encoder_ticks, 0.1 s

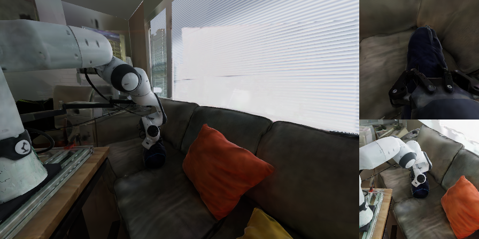R joints 41 81 21 -74 111 159 16, 328 634 300, -6 78 -63, 99 10 3, 64. Camera 392 -330 797, 16 94 -29, 99 -16 1
2516,2966,2291,1201,3308,3854,2230,64

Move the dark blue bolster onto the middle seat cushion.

2519,2973,2287,1213,3291,3856,2241,23
